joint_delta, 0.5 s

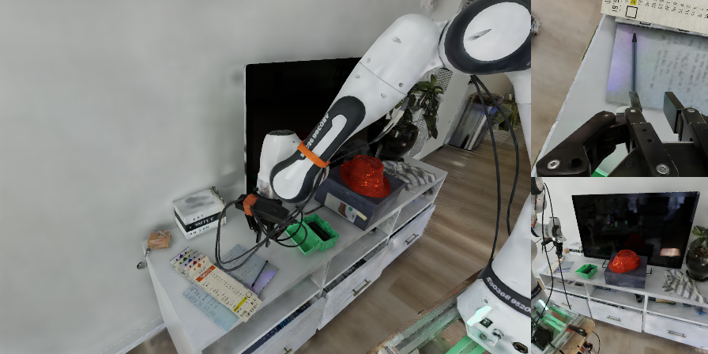R joints 25 30 12 -122 4 155 84, 361 -443 147, 13 7 -99, 61 -80 2, 28. Camera 644 51 731, -42 -74 -53, -89 46 5

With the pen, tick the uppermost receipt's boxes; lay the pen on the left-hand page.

R498505506518523470487500
